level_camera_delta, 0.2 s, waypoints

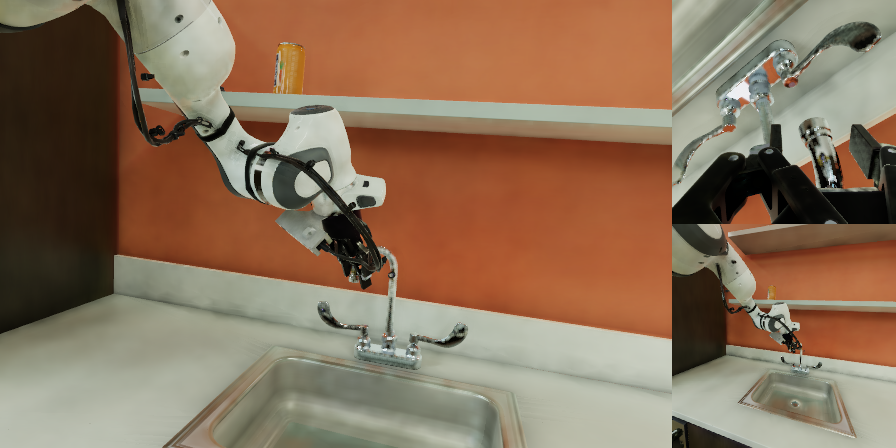R 58 227 849, 29 88 38, -56 -17 81, 50. Camera 402, 1 15 99, 100 -7 0

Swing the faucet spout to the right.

R513500474496483496499
